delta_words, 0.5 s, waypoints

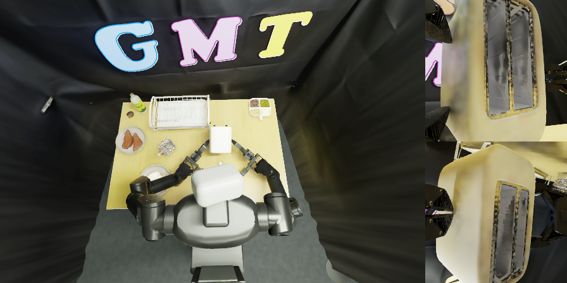R 116 1127 408, -76 -27 59, 0 -91 -42, 2. L -25 1121 413, 65 -32 69, -1 91 42, 92. Camera 1287, -1 94 34, 100 1 0

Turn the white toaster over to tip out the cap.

R left 9 up 9 near 10 tipnear 7 ccw 2 tipleft 1 open 1 L right 23 up 9 near 11 tipnear 7 cw 2 tipright 1 close 1
